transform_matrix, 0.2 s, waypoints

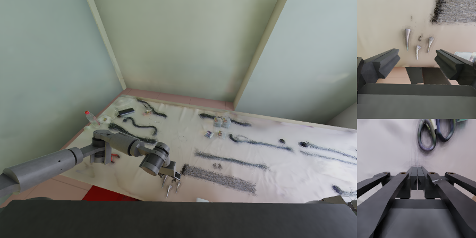R 186 -806 27, 1 0 -100, -100 9 -1, 1. L 325 63 152, -1 0 -100, -23 -97 0, 72. Base. Camera 108 -2 892, 69 1 -72, 1 -100 0
right matrix: -0.088 -0.996 0.006 0.186 -0.996 0.088 0.001 -0.806 -0.002 -0.006 -1.000 0.027; gripper: 0.001
left matrix: 0.974 -0.225 -0.008 0.325 -0.225 -0.974 -0.003 0.063 -0.007 0.004 -1.000 0.152; gripper: 0.072
base: 0.000 0.000 0.000

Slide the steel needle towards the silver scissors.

right matrix: -0.091 -0.996 0.004 0.176 -0.996 0.091 0.002 -0.809 -0.003 -0.004 -1.000 0.029; gripper: 0.002
left matrix: 0.975 -0.224 -0.008 0.325 -0.224 -0.975 -0.004 0.063 -0.007 0.006 -1.000 0.152; gripper: 0.074
